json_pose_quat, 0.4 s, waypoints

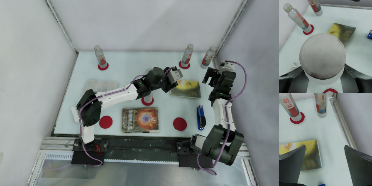R 370 -422 208, 91 -24 -34, -25 -97 0, 87. L 333 -165 224, 53 -78 -34, -84 -44 -31, 57. Camera -175 -24 950, 50 5 -86, 4 -100 -3
{"right": {"position": [0.370, -0.422, 0.208], "rotation": [0.073, 0.811, -0.105, 0.570], "gripper": 0.087}, "left": {"position": [0.333, -0.165, 0.224], "rotation": [0.180, 0.651, -0.497, 0.545], "gripper": 0.057}}

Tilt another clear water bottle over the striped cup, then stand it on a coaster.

{"left": {"position": [0.280, -0.189, 0.220], "rotation": [0.238, 0.655, -0.479, 0.534], "gripper": 0.030}}
